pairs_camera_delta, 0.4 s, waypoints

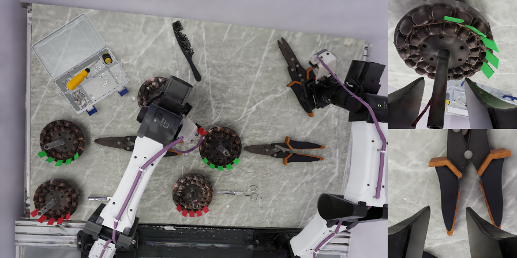R 372 -116 765, -25 -39 89, 86 -51 2, 46. L -107 -83 701, -7 -22 97, -58 80 14, 52. Camera 804, 8 11 -99

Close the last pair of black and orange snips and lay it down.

R: position x=+0 y=+0 z=+0 rotation rx=+0.1 ry=-0.1 rz=-0.1 grip=-1 | L: position x=+11 y=+4 z=-1 rotation rx=-0.8 ry=+1.0 rz=+1.3 grip=-1
